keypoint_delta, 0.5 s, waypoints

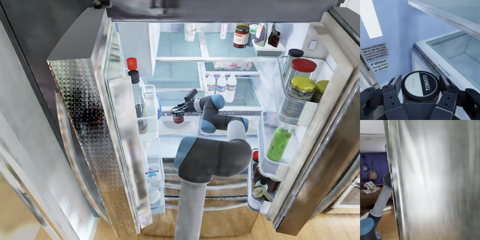R -17 802 1061, -73 51 45, 51 -2 86, 61. Camera 1106, 0 64 77, 100 0 0

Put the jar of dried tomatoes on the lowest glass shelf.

R466513545583460646574464543
